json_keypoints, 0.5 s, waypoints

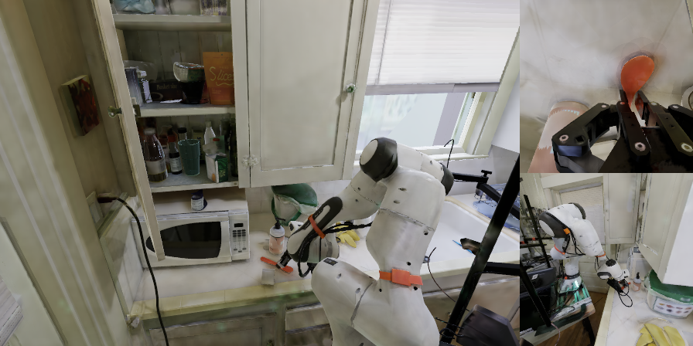R 400 -270 18, 49 9 -87, -19 98 -1, 18. Camera -63 431 824, 58 -71 -41, -77 -63 0
{"arm": {"points": [341.5, -280.1, 122.5, 403.6, -288.5, 18.4, 396.6, -251.1, 18.1]}}

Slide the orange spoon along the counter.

{"arm": {"points": [297.4, -287.2, 137.2, 357.4, -297.3, 33.3, 356.5, -277.3, 32.7]}}
